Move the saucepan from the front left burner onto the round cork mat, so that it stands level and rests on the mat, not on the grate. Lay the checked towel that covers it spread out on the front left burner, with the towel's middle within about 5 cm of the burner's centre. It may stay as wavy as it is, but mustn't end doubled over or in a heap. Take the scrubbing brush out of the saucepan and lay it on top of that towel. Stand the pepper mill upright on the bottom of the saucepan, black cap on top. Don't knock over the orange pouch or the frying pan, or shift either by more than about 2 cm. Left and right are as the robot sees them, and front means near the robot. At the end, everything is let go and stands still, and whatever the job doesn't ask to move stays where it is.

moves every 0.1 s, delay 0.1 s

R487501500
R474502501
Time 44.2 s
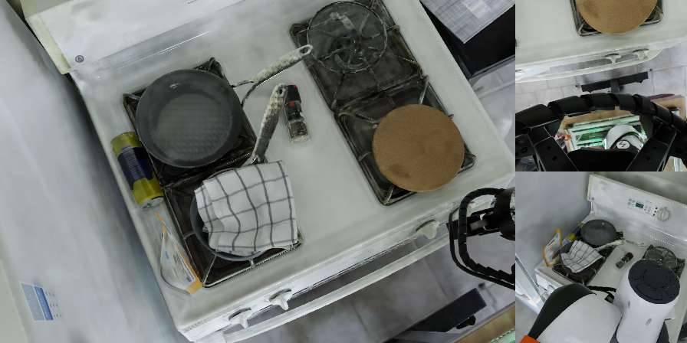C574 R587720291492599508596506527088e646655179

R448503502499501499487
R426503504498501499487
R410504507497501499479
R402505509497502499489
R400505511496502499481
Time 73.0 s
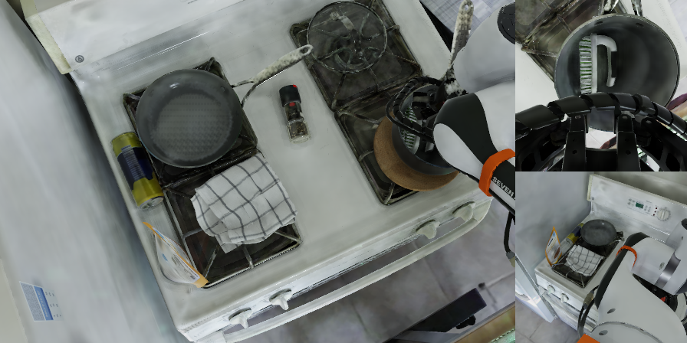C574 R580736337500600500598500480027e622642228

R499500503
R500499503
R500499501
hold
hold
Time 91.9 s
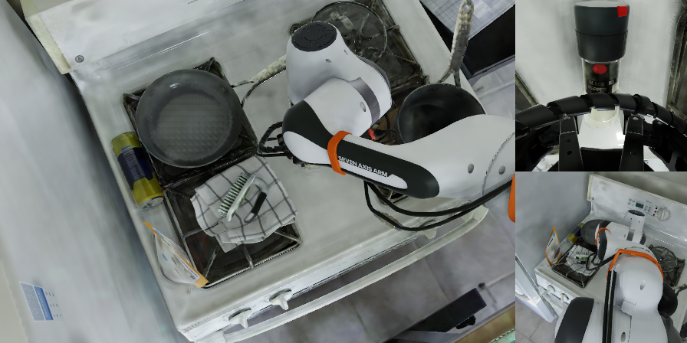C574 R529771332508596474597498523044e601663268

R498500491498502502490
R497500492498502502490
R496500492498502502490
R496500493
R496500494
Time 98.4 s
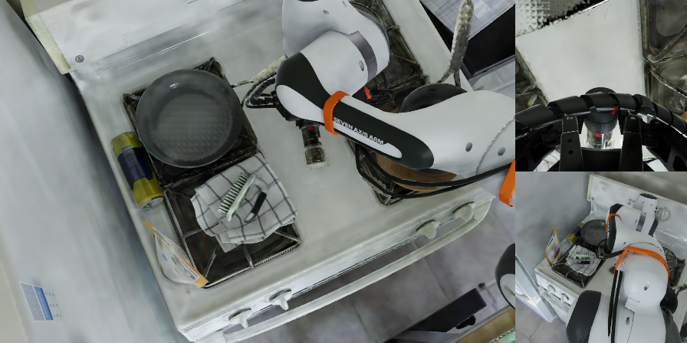C574 R526753349507598483598496517040e599666269

R536422491533515491490
R544422492538517490490
R548422491541518491490
R550426489542519491490
R551432488542518492490
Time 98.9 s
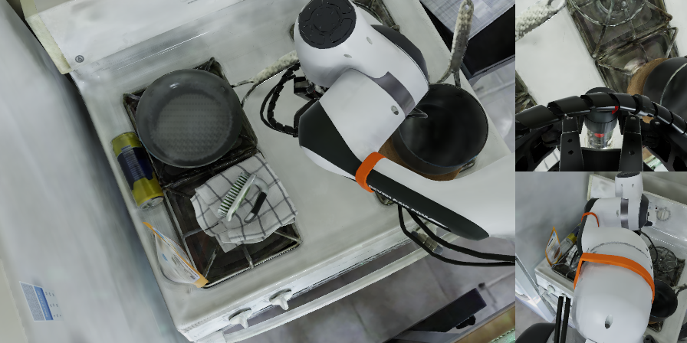C574 R540724348522595522598480492040e607650247

R554448488542518493490
R556462488542517493490
R558476487542516494490
R559483486542515494490
R557486485543514494490
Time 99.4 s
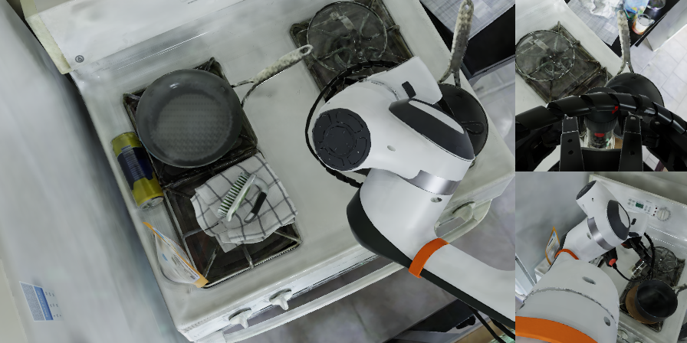C574 R563709345544569557588479458040e617642225

R557486485543513493490
R553490486540512493490
R551494487537512494490
R533511491527508496490
R517526495518504498490
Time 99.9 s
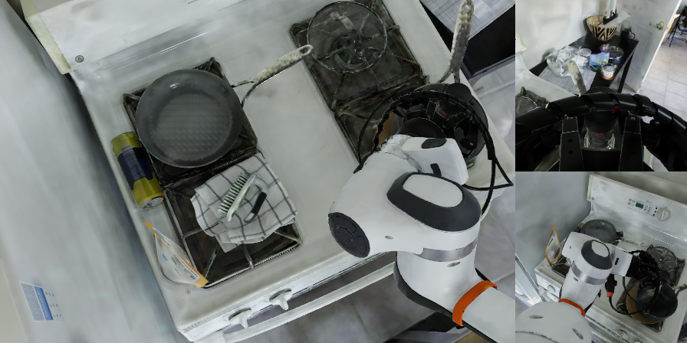C574 R582710340561536571578492437040e621642215

R503537499511501500490
R495543503507499500490
R490546506505499501490
R489547507504499501490
R488538508504499501490
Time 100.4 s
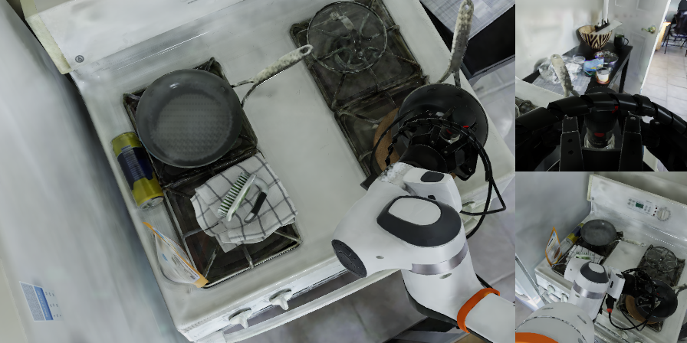C574 R588729337563529572575497434040e618642221

R487528508504498500490
R487518508504498501490
R487512508503498501490
R488504507503498501490
R488500507503498501490
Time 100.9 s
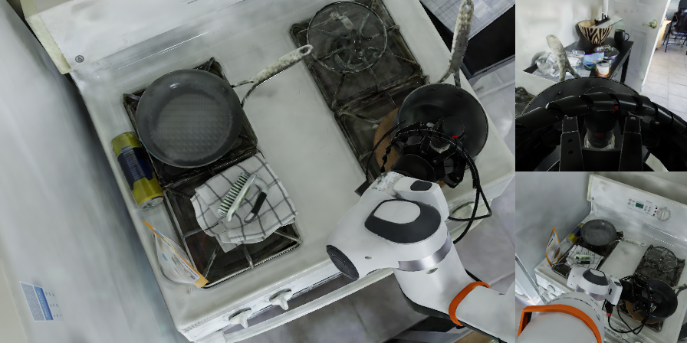C574 R588738338564528572575497434040e614643228

R488500507503499502490
R488500507503499502490
R488500507503499501490
R488500507502498501490
R489500506
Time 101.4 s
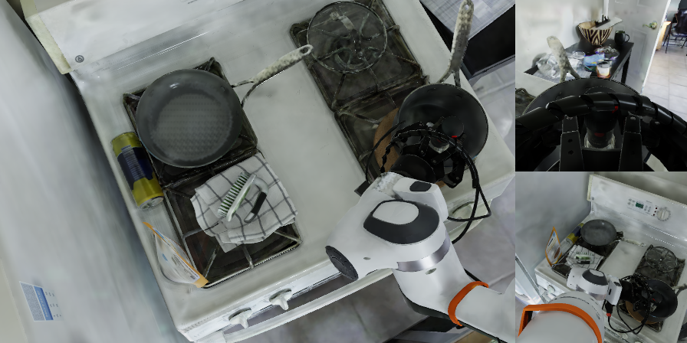C574 R587738338563527573576498435040e614643229

R491501505
R495501504
R497501502
hold
hold
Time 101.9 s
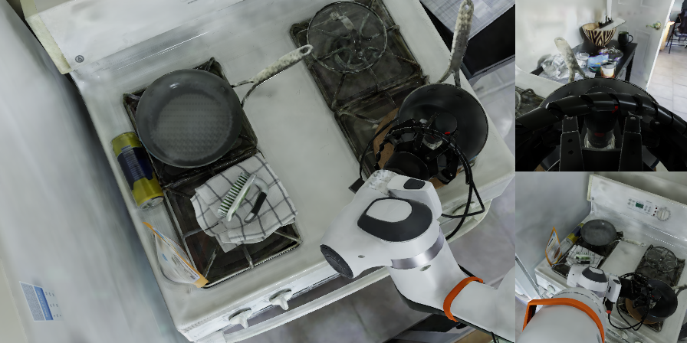C574 R585738340562526574576500435040e613643231

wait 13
R501502499
R501504499
R501504499500500501522
R501503499500500501522
R501504499500500501522
R501502500500500500515
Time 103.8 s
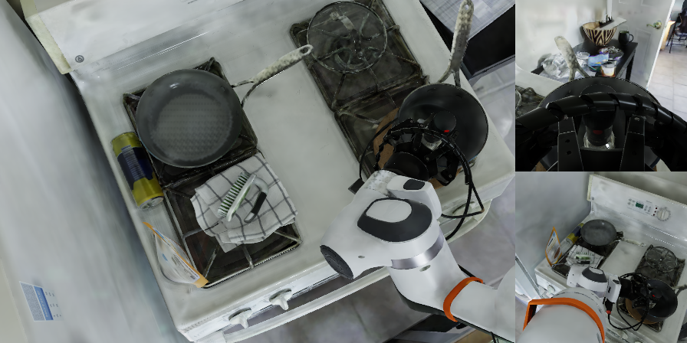C574 R585739339562527574577499436056e613643231

R500498501501501500505
R499497502
R499496502
R499497502
R499497502
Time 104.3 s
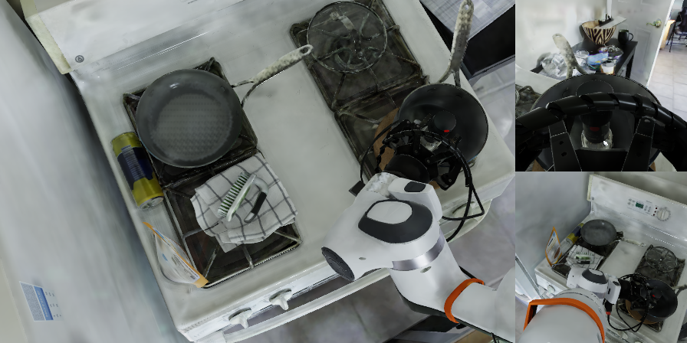C574 R585740339562527574576500436062e613643231

R499497502
R500498502
hold
R494493493
R488488484
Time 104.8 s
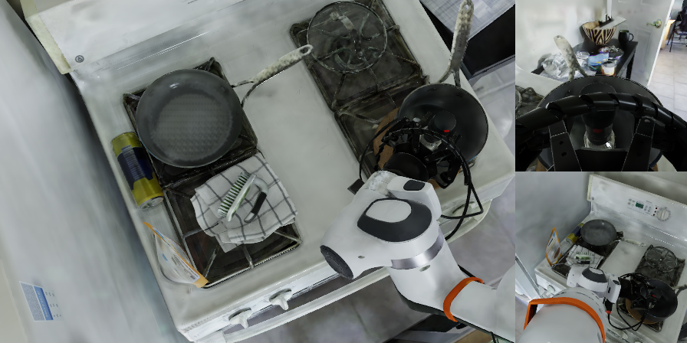C574 R585739340562527574576501435062e613643231

R480478475
R476470467
R477455466
R480443467
R487442472
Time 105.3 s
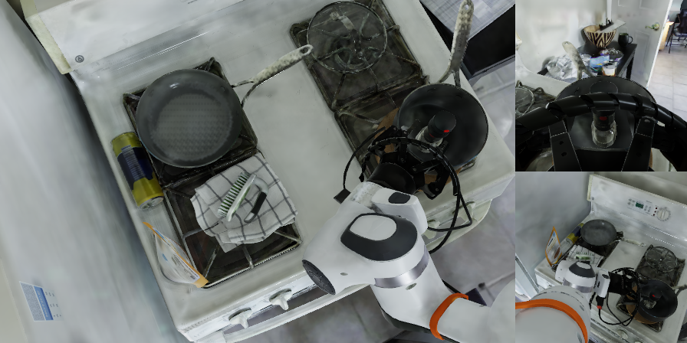C574 R575729332562526574576501435062e613643226

R491446476
R498464482
R502480487
R504492491
R504498493497500499500
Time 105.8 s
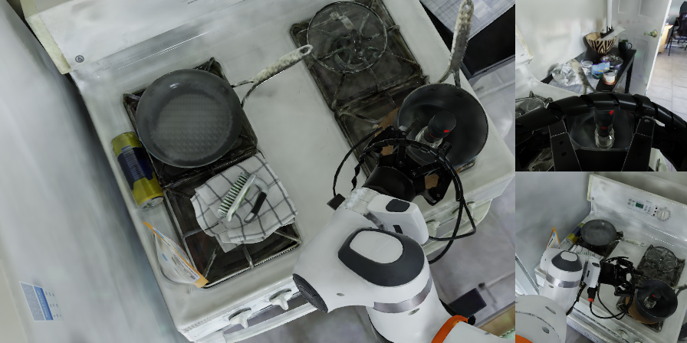C574 R572716327562525574576502435062e617642217

R504499493497500499500
R504498494
R503497495
R502498496
R502499498
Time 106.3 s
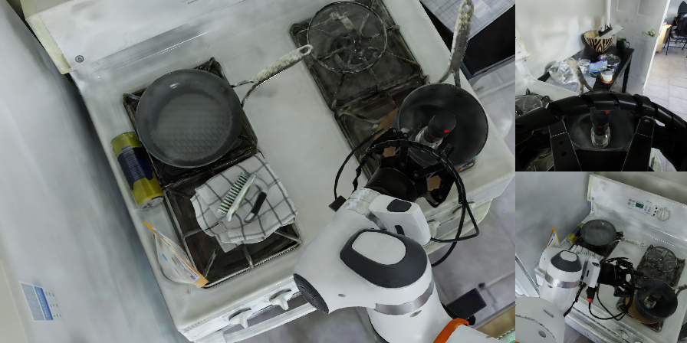C574 R573716326563527573576500435062e618642216

hold
hold
R499502501
R498502502
R498502502
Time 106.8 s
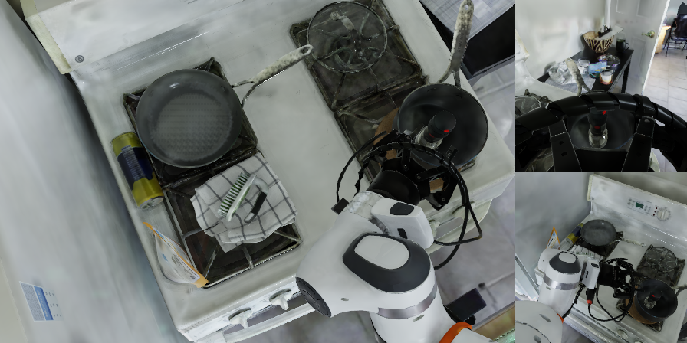C574 R574715325563526573576499435062e618642215

R498502502
R498502502
R498502502
R498501502
R499501501
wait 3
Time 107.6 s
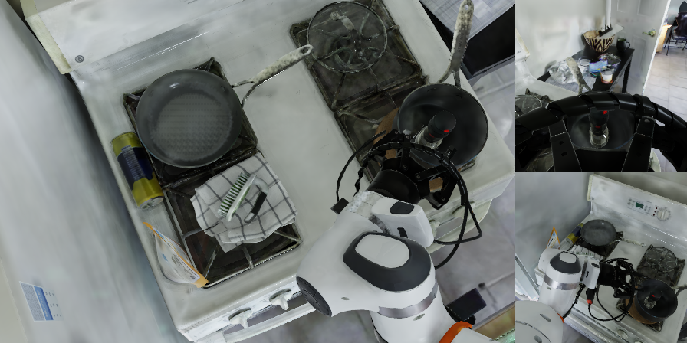C574 R573716326562527574576500435062e618642215

hold
hold
hold
hold
hold
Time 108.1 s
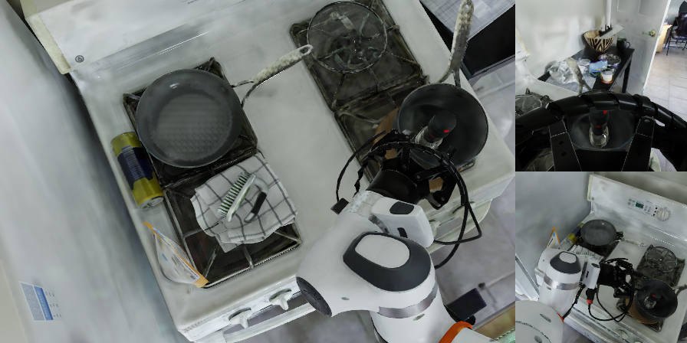C574 R573716326562527574576500435062e618642215

hold
hold
hold
hold
hold
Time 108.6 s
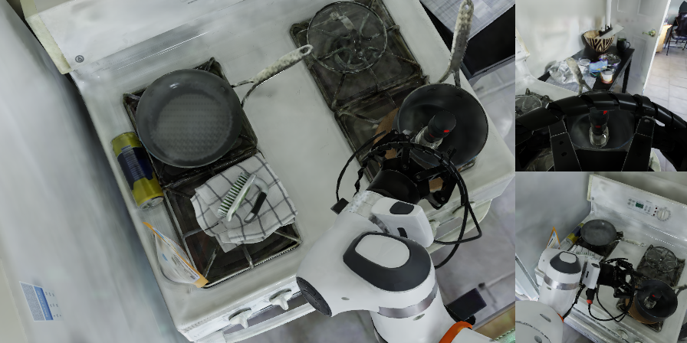C574 R573716326562527574576500435062e618642215

done
